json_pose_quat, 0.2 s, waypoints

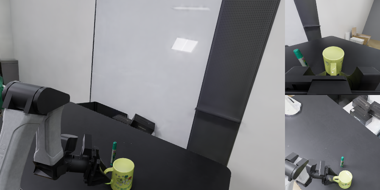R 364 -30 46, 70 -68 -21, -70 -71 -1, 47. Camera -99 -365 559, 86 43 -28, 48 -87 14
{"arm": {"position": [0.364, -0.030, 0.046], "rotation": [0.232, 0.719, -0.298, 0.583], "gripper": 0.047}}

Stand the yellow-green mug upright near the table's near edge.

{"arm": {"position": [0.362, -0.031, 0.045], "rotation": [0.234, 0.722, -0.303, 0.576], "gripper": 0.046}}
